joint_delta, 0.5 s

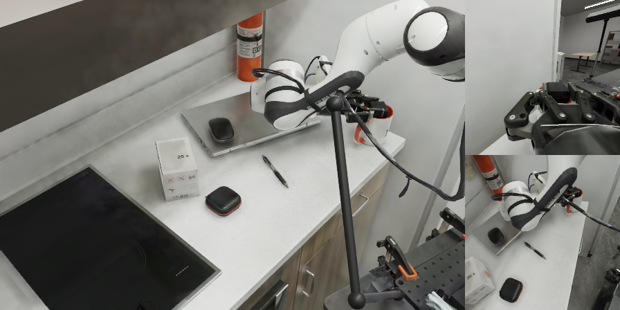R joints -14 64 37 -79 -77 50 -26, 525 -124 111, -50 -86 -8, -86 51 0, 49. Camera -166 723 812, 66 -38 -65, -50 -87 0

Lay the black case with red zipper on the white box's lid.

R500476515497511492498517
